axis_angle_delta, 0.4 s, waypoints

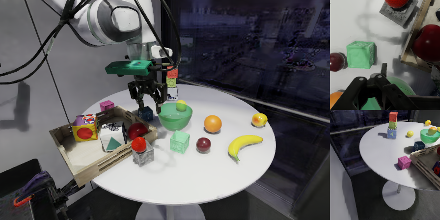R 548 -37 139, 1 -10 -99, -31 94 -10, 67. Camera 259 -419 401, 60 64 -48, 72 -69 -1

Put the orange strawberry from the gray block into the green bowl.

position: -9.8 -5.8 1.2; rotation: 0.96 0.18 0.23 6.3; gripper: 6.6
